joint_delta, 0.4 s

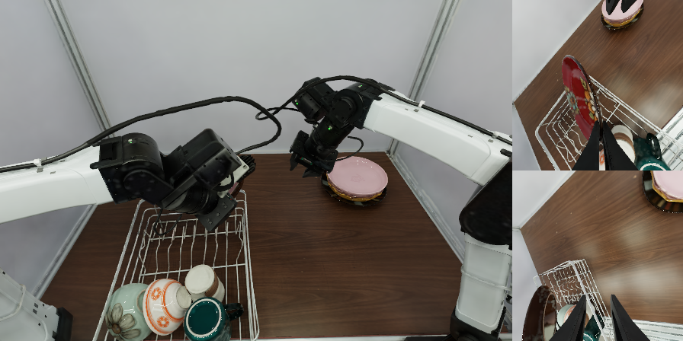R joints 42 109 114 -69 0 64, 335 -98 245, 33 29 -90, -31 -86 -39, 30. L joints -68 88 88 -58 -26 -9, 210 78 259, 58 -28 -77, -69 -66 -28, 4. Camera -170 11 657, 77 0 -63, -1 -100 -1

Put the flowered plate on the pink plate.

R588516576465549522501 L452506380690302600496
